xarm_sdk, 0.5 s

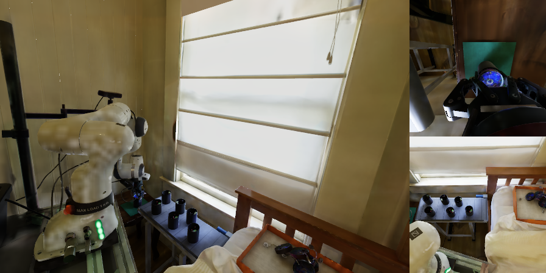R 274 548 -214, 0 -1 -100, -25 97 -1, 62. Camera -13 -613 556, 59 78 -22, 81 -58 7
arm.set_servo_cartesian([274.0, 547.7, -214.5, -179.6, -0.1, -165.8])
arm.set_gripper_position(596)

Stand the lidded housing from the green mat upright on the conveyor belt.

arm.set_servo_cartesian([271.5, 548.2, -135.7, -179.8, -0.3, -165.6])
arm.set_gripper_position(207)
